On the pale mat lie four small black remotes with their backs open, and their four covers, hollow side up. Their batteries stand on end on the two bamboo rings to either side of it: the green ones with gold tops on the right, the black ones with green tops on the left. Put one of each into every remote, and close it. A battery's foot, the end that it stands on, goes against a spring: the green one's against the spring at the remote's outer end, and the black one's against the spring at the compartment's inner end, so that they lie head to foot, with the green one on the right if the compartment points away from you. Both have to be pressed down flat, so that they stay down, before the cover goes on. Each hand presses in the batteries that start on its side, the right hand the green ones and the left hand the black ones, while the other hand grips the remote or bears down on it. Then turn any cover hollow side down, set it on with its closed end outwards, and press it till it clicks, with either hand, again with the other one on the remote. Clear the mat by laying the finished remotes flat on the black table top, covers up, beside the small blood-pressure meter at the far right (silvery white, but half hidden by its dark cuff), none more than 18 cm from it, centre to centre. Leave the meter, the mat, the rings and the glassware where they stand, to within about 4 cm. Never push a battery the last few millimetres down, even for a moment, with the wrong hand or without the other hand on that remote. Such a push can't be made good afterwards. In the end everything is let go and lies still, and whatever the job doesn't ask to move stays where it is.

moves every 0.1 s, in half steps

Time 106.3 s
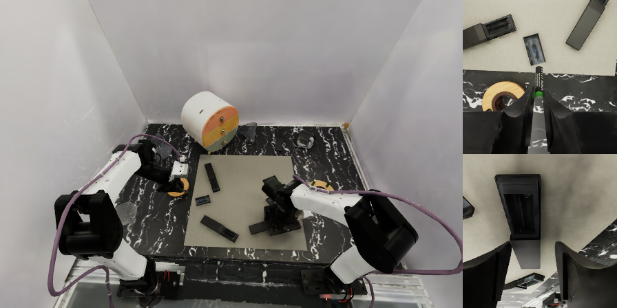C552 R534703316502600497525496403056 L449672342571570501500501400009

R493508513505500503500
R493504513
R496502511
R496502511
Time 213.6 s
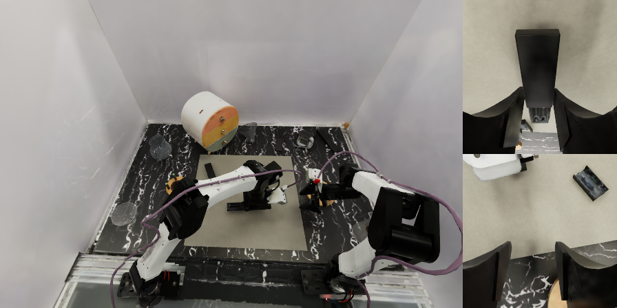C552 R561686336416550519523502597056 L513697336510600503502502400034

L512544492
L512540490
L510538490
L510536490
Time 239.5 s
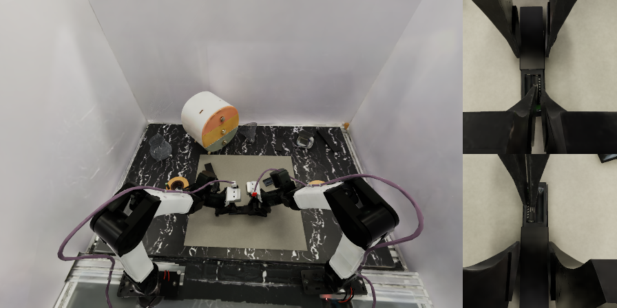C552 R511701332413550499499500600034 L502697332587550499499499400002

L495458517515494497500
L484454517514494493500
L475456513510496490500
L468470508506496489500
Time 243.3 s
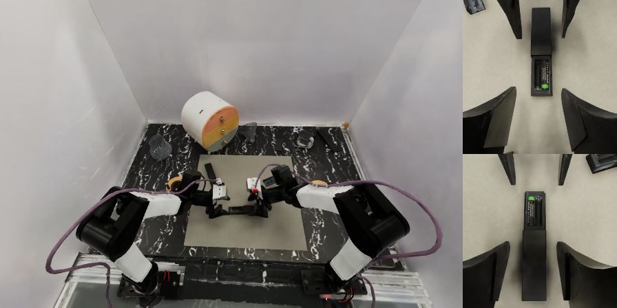C552 R511694333413550499499500600060 L494693334591540503502504400056

R559468501498500481500 L509536496
R580472499498500471500 L511534496
R599490493494500460500 L513530498
R611508483491498451500 L513528496
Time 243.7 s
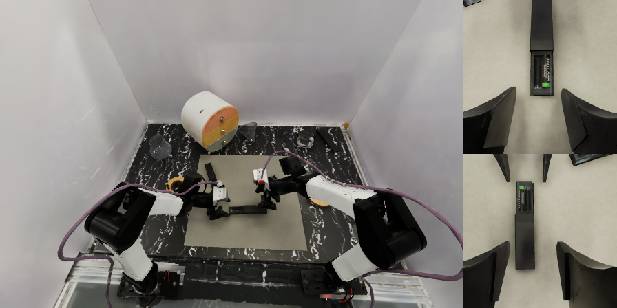C552 R520685337418557503501496600060 L494697334592540504502503400056

R600522477489498453500 L511522494
R603526474489496451494 L510518492
R607522474490496449494 L510516492
R600514479493496454495 L510516492
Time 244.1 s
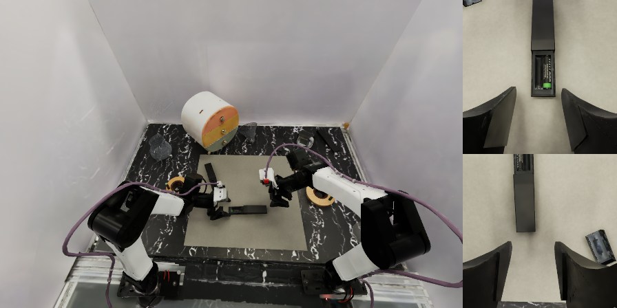C552 R533685337431572503502498600055 L494698335592539504502504400056

R603508484493496452500 L508518491494502501500
R606508480494496450500 L508518491493502503500
R600508481491496453500 L508516491493502503500
R604508482491496453500 L508514491494502501500
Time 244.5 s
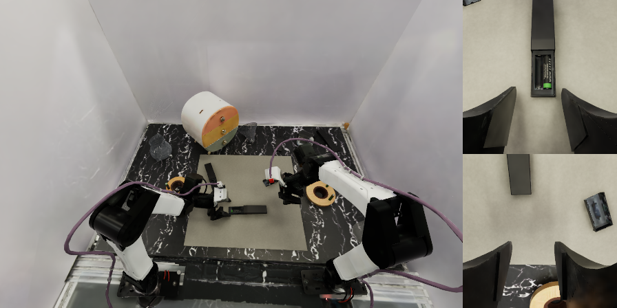C552 R544684338444583504502497600054 L495699335592539504502504400056

R609506483491496451500 L508514491494500501500
R600508481490496455500 L505510493
R604506482489496453500 L505504497
R607506483489496451500
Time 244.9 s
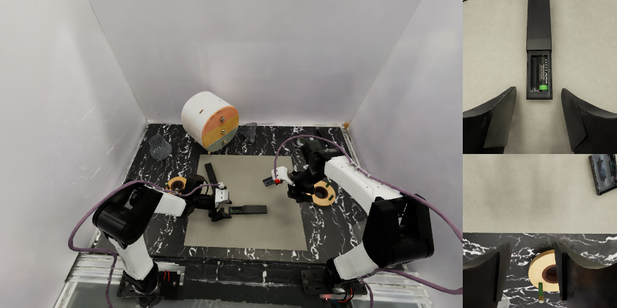C552 R558682339463593505502496600054 L495700334592540502502502400056

R599504483489496453500
R605504484489496453500
R607506483487494451500
R597506483487496455500
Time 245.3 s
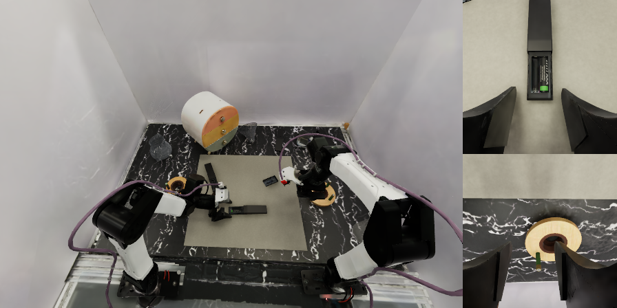C552 R571680340481598506502494600054 L496700334592539502502502400056

R603504484487496453500
R605504486485496452500 L498504498
R593506486484496458500
R591510485484496458500
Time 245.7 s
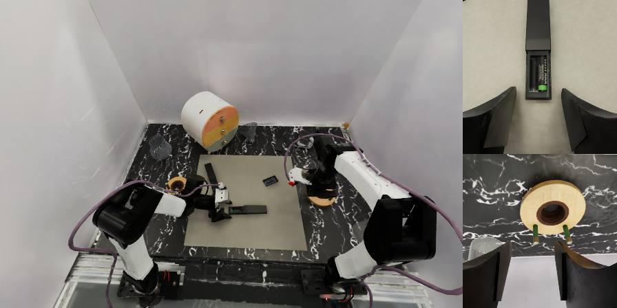C552 R583679341499600506502494600054 L496700333592539502502501400056

R587514485483494460500
R569516483484494468500
R558526483485496473500
R546538485484496476500
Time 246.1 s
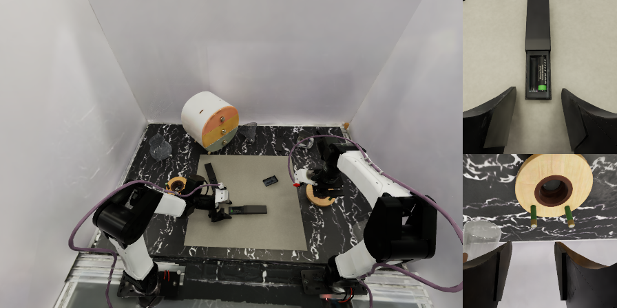C552 R590678341510599506502494600054 L496700333592539502502501400056

R535550487485496483500
R528562483482496486500
R522556480484496489500
R520552482484496491500
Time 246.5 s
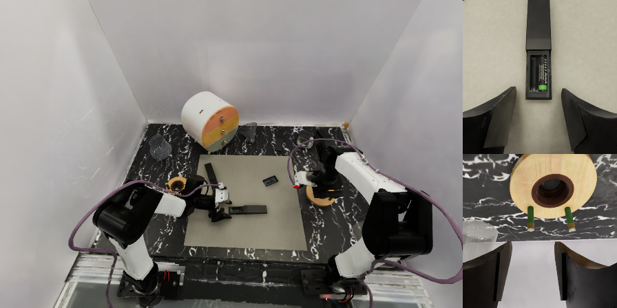C552 R592682342514599506501494600054 L495700333592540503502501400056

R518548481485496491500
R516548481485496493500
R516550479483496493500
R516548479483496493500
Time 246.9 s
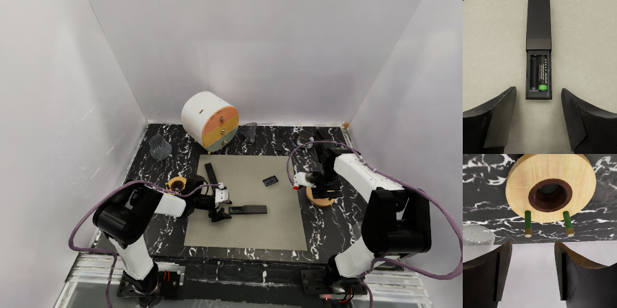C552 R592684344514599507501493600054 L495700333592540503502501400056

R516546479483498493500
R517544475483498493500
R517542475483498493500
R518538473483498493500
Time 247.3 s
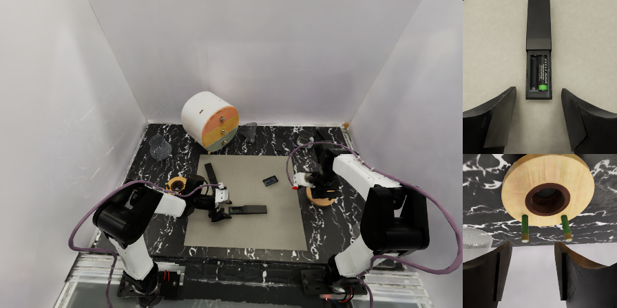C552 R593686345514599507501493600054 L495700333592540503502501400056

R518536471483498493500
R516534471481498492500
R516534469481498492500
R516532469481496492500
